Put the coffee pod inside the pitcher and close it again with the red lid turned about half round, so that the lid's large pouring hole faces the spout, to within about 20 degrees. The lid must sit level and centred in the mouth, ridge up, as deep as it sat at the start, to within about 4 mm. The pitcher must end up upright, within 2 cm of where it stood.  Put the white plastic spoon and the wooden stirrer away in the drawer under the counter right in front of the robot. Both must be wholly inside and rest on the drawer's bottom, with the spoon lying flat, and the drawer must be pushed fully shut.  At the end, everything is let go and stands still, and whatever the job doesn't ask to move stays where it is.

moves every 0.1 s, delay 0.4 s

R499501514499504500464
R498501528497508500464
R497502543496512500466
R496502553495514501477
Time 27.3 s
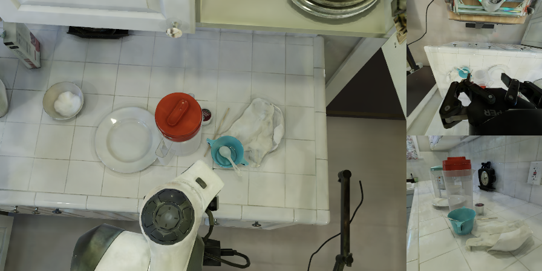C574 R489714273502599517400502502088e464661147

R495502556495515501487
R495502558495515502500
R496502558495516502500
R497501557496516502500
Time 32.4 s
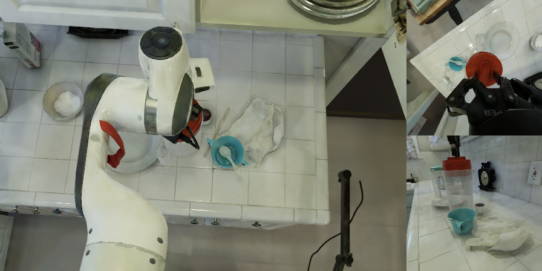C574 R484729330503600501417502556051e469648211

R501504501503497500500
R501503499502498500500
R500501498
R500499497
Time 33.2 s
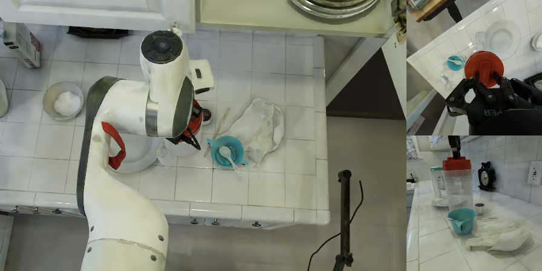C574 R484731331503600502416501554051e469648211

hold
hold
hold
hold
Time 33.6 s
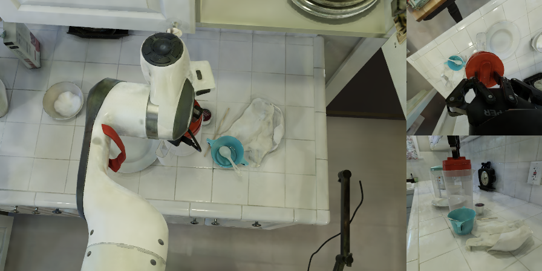C574 R485730330503600503416501554051e469647210

hold
R499500501500500500460
R499500501500500500460
R499500501500500500460
R499500501500500500461
R500500501500500500472
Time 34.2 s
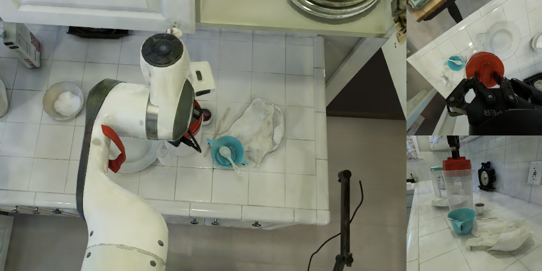C574 R485731330503600503416501554049e468647210

R500500501500500500474
R500500501500500500474
R500500501500500500474
hold
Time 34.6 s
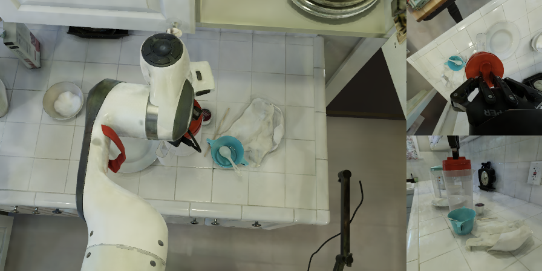C574 R485731330503600503416501554026e468647210

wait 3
R500492498499500500490
R499483496498500500490
R498475495
R497468494497501500490
R488468493498506500490
R480471493498511500490
R467477493499518500490
R457482493499523500490
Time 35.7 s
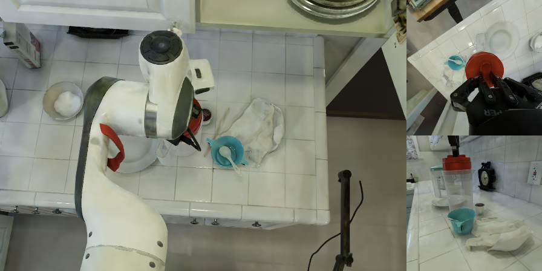C574 R484727330503600503416501554026e468647209

R464487493499519500490
R462490493499521500490
R462492493500524500490
R472494493499520500490
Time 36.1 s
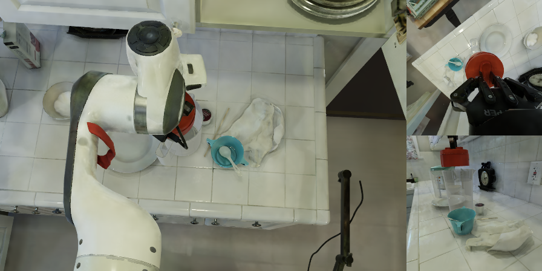C574 R479721330502600503421500561026e468647208

R469497492500522500490
R467499492500525500490
R465505492500528500490
R464510493500529500490
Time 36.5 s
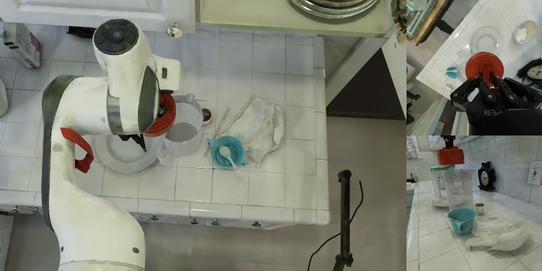C574 R467719331502600504434499575026e466647208

R469518494500529500490
R474524495500529500490
R481533497499530500490
R485540498499531499490
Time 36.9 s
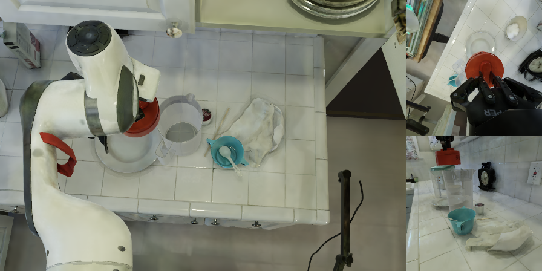C574 R456720330502600504453498588026e465647207

R490547499498530499490
R493550500498529499490
R497538500499522499490
R499538500499522498490
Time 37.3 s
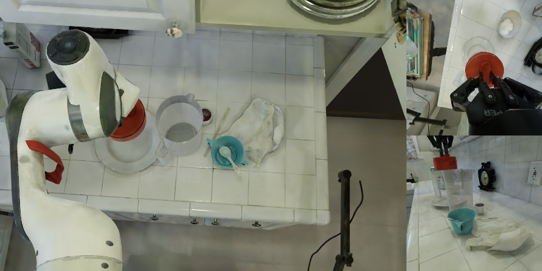C574 R447728329502600502482498598026e463647209

R499539500499523498490
R499533499499520498490
R499537499499521498490
R499540499500523497490
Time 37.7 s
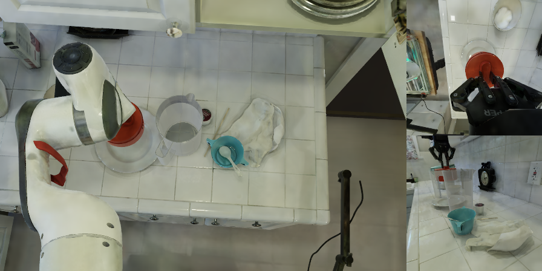C574 R445740329501600500504500600026e463648212

R499534499500519497490
R498535498500518497490
R498533498500517497490
R499531499500516497490
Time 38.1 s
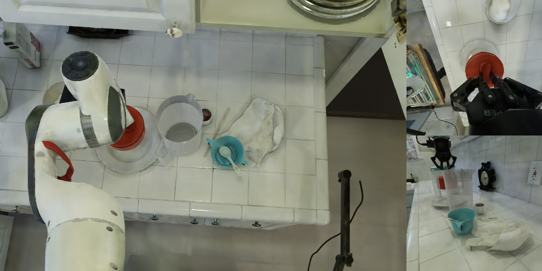C574 R444751329500600498524502597026e463649216

R500526499500513497490
R501522499500510497490
R501517500500508497490
R501514500501506497490
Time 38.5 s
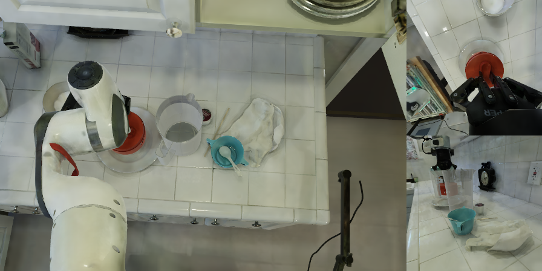C574 R443761329500600497540503591026e463650220

R501512500501505497490
R501511499501504497490
R502511499500504497490
R502510499500504497490
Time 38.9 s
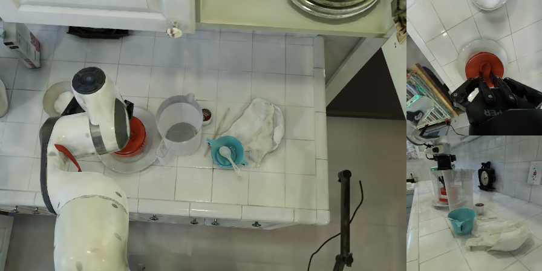C574 R442769329500600496549503587026e463651223

R502510500501504497490
R502507500501503497490
R502504500501502497490
R502503499500502497490
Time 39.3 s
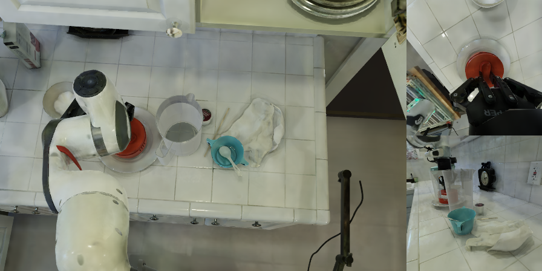C574 R442772328500600496552503586026e463652224

R502503499500502497490
R502503499500501497490
R501502499
R500502499
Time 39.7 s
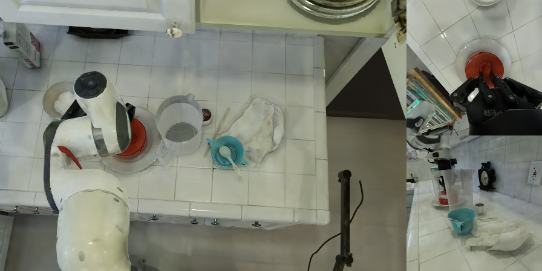C574 R442773329500600497553503585026e463652225

hold
hold
hold
hold
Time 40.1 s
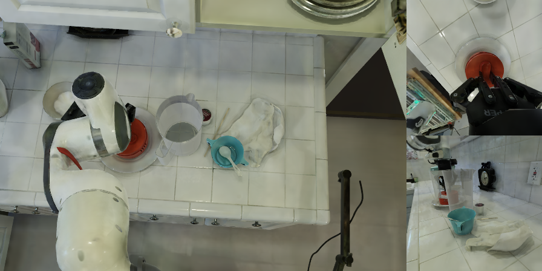C574 R443773329502600497554501584026e463652225

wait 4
R500502499500500500520
R500502499500500500520
R500502499500500500520
R501500501500500500513
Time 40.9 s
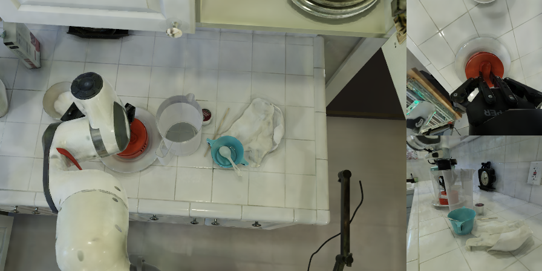C574 R443773329503600497554501584026e463652225

R502497502
R503496502
R503496502
R502496502
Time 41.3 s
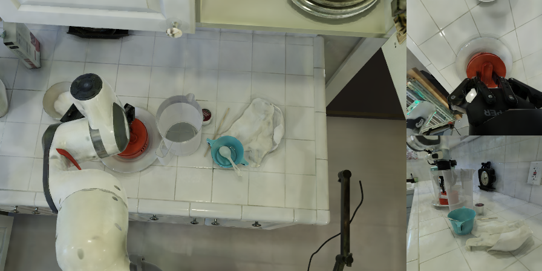C574 R442774328503600496553502585044e463652226

R502496502
R501496502
R500496502
R500497502
R501489499
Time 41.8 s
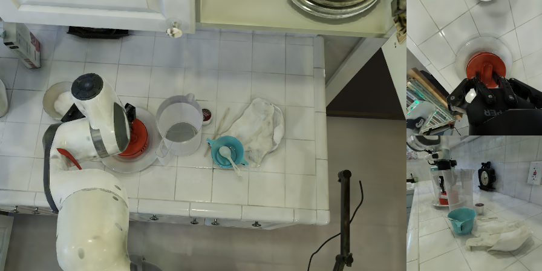C574 R443774328503600496554502584046e463652226

R501482495498500500500
R505479496498499500500
R508479497498497501500
R511485501499495502500
R514491505499492503500
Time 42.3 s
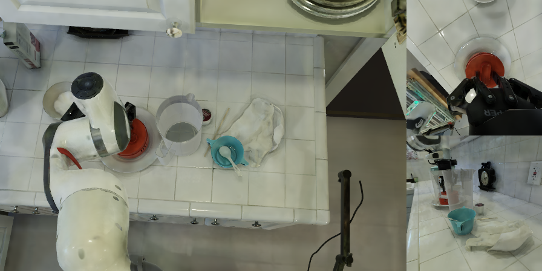C574 R442773329503600497554501584046e463652225

R517497510499490505500
R519501515499488506500
R519504522499487507520
R518508527500486507520
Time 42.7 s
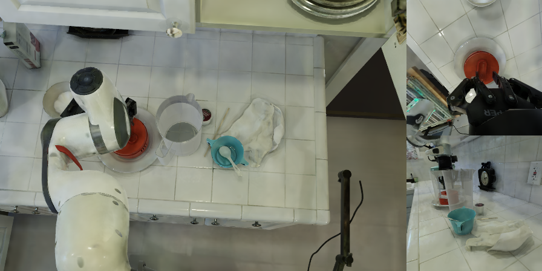C574 R445768331503600498552500586046e464651224

R515512532499485507518
R513514534499485507508
R512516538499485507500
R512517541498484507500
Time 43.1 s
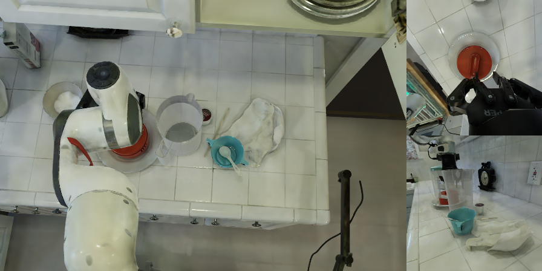C574 R453767335500600499542501591058e465652226

R513517543497484506500
R513517543496483506500
R513515542496483506500
R513514541496482506500
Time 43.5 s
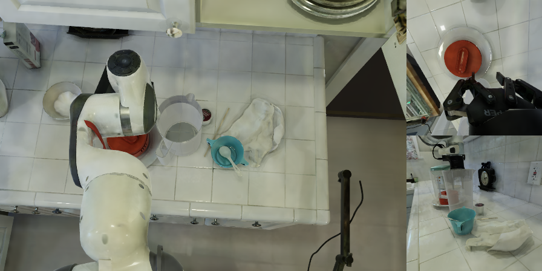C574 R458770345496600500529501596066e468656234

R514511538496483507500
R515509535496483508500
R516506531497483509500
R517504527497483510500
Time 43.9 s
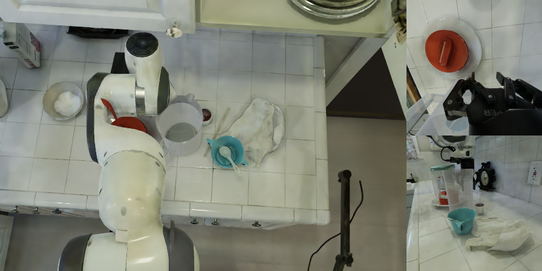C574 R464773356494600498514503599066e471663244

R520502522498481511500
R522501518498480512500
R527500509498478514500
R531500501497477516500
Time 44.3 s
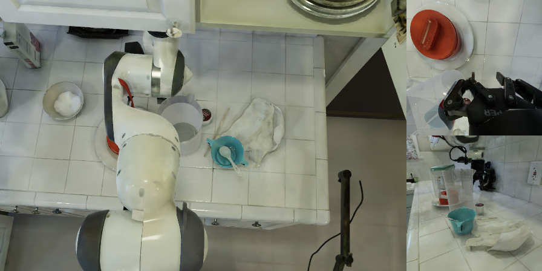C574 R471774364491599496501504600066e475670252

R532502490497477516500
R531503482497478516500
R524504480497481515500
R520504475497482514500
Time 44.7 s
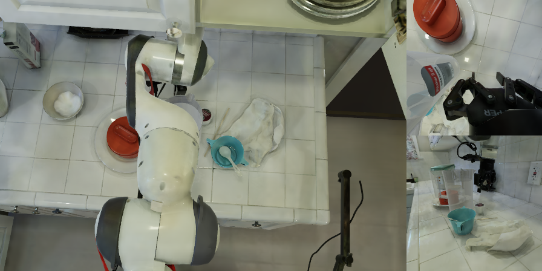C574 R480774368484598492483505598066e481676256

R516503473496483513500
R513503472496484511500
R510503475497486510500
R503502483498490509500
